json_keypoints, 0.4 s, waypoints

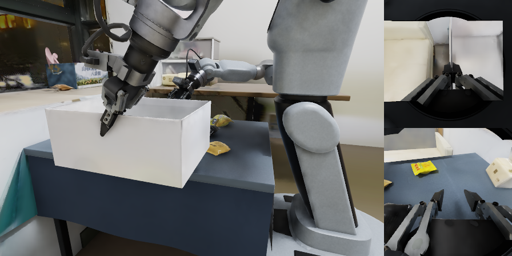R 493 -39 90, 39 74 -55, 91 -39 11, 51. L 399 471 152, 56 0 -83, 0 -100 -1, 3. Camera 132 790 272, 28 -92 -28, -96 -29 0
{"right": {"points": [446.9, -127.6, 155.8, 461.1, -25.0, 85.7, 525.5, -52.8, 93.6]}, "left": {"points": [331.8, 470.3, 251.2, 398.8, 459.3, 151.6, 398.9, 482.3, 151.8]}}

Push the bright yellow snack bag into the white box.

{"right": {"points": [465.3, -79.2, 151.5, 448.4, 16.6, 73.2, 516.6, 8.1, 78.5]}, "left": {"points": [304.0, 522.5, 242.2, 371.7, 513.2, 143.0, 371.5, 533.2, 143.0]}}
